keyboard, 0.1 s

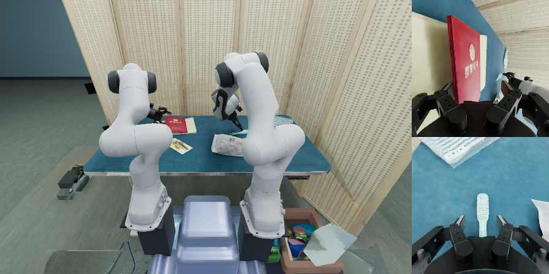R 237 677 1212, 55 82 13, 24 -1 -97, 60. L -275 653 1289, 89 44 15, 43 -90 7, 85. Camera 728, 0 53 85, 100 0 0

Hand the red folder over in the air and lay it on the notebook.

L> a2 f1 s1
